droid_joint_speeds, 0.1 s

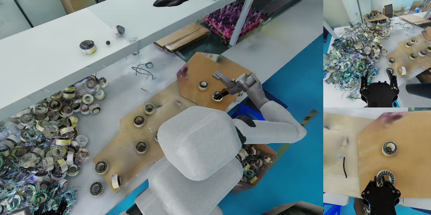R joints -55 54 52 -100 28 46 45, 282 -563 55, 43 8 -90, 17 -99 0, 18. L joints 62 30 -80 -128 -42 39 -61, 260 444 256, 77 -31 -55, -37 -93 0, 70. Camera -50 166 1032, 42 -34 -84, -63 -78 0

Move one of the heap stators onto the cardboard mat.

[-0.06, 0.10, 0.59, -0.31, 0.08, 0.47, 0.29, 1.00, 0.00, 0.00, 0.00, 0.00, 0.00, 0.00, 0.00, 0.00]
